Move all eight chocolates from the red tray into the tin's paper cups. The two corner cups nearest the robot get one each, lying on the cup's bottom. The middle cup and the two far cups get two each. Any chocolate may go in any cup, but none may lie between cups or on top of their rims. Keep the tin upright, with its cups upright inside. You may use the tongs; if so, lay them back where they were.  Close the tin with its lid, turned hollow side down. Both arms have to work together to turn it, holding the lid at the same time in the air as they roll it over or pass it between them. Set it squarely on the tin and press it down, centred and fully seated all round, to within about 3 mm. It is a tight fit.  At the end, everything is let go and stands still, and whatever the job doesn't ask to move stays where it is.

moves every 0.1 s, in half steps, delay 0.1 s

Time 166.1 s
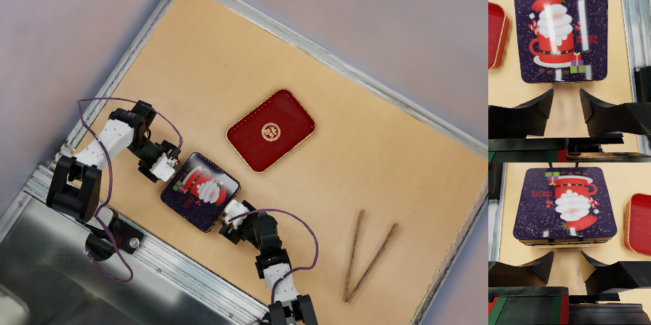C582 R491863266431548554562501579059 L452857295560564452439499421059

R485488518 L520496495
R484484524 L523494495
R482480528 L524492497505498497500
R485480528507500503500 L521492499505498497500
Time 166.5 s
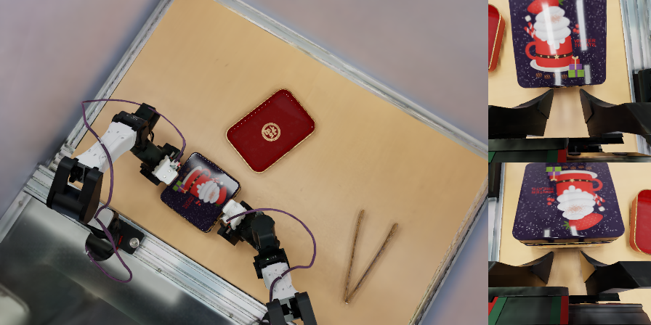C582 R490865265431550553561502579059 L453857293559565451438497422059

R489480523506500501500 L517492504504498495500
R492482521 L515492505504498495500
R492480521506500501500 L514490503504498495500
R493480519506500501500 L512490504504498495500
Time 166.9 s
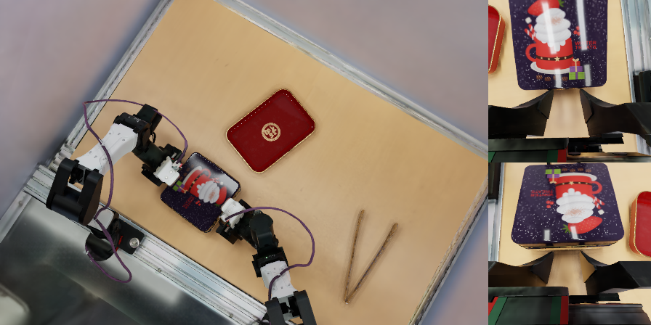C582 R489864266431550553562502579059 L454857293559565452438497421059

R493482519 L514490503504500495500
R493484516 L512492504504500495500
R495488510 L510494501
R495488510 L509494499
